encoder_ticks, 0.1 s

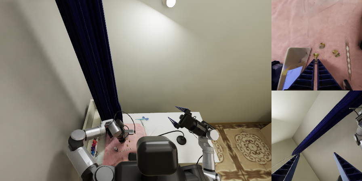R joints -12 -34 -25 -105 -141 65 -22, 383 -204 437, 44 81 38, -55 58 -60, 84. L joints 101 157 92 -101 85 49 119, 391 137 38, 10 -28 -95, -99 -5 -9, 8. Camera -96 56 1184, 68 -2 -73, -5 -100 -1
1909,1662,1769,854,448,2788,1800,84,3194,3838,3095,902,3018,2601,3398,8

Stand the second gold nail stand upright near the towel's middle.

1909,1662,1769,854,448,2788,1800,85,3167,3848,3084,878,2981,2634,3346,2
